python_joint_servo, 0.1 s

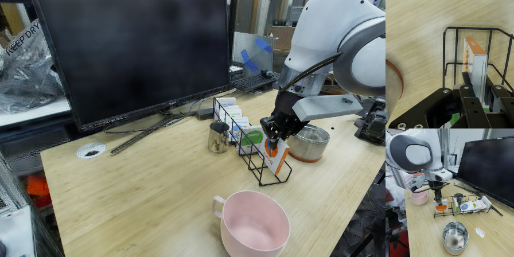R joints -5 7 8 -141 -8 153 42, 497 24 112, 7 -4 -100, 54 84 0, 17. Camera 369 504 428, 58 -62 -53, -73 -69 2
arm.servo_j([-0.089, 0.121, 0.146, -2.467, -0.147, 2.668, 0.741])
arm.gripper.move(0.017)

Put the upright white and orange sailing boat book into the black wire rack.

arm.servo_j([-0.084, 0.204, 0.131, -2.443, -0.192, 2.730, 0.779])
arm.gripper.move(0.000)
